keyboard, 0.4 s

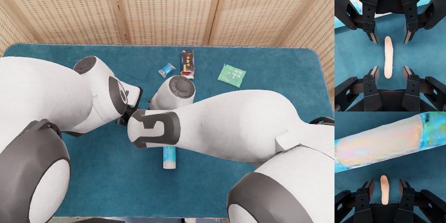R -52 837 293, -29 96 6, -27 -2 -96, 45. L -119 839 310, 28 96 -8, -26 0 -97, 45. Camera 872, 1 93 36, 100 -1 0

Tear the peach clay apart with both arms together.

R> x1
